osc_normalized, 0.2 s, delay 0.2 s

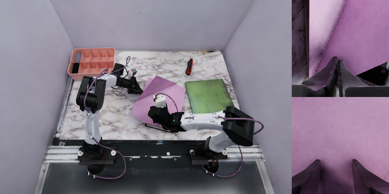R 214 -29 78, 77 20 -60, 28 -96 4, 41. L 347 58 94, -2 -92 -39, 5 -39 92, 0. Camera -175 52 946, 49 -2 -87, -1 -100 1

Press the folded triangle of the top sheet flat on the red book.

[0.005, -0.003, 0.000, 0.000, 0.000, -0.008, 0.10, -0.063, -0.094, -0.032, 0.024, -0.003, 0.006, 1.00]
